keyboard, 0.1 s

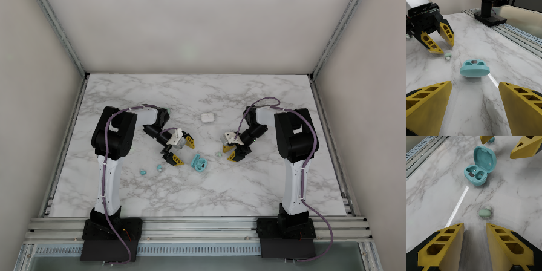R 112 940 454, -65 67 -34, -38 10 92, 38. L -52 913 439, 78 44 -45, -49 -1 -87, 76. Camera 956, 1 86 50, 100 -1 0

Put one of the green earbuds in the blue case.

R> a2 f3 s1 e1 x5
